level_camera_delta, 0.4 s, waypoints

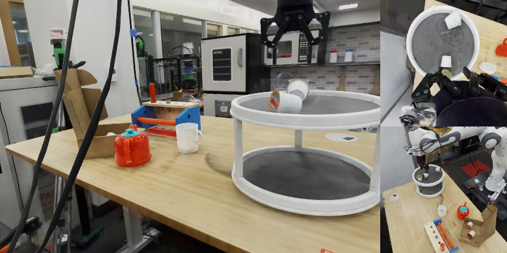R 230 21 596, -4 100 -6, -93 -2 38, 69. Camera 288, -2 26 97, 100 6 0

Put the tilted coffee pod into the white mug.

R523516505499508499499
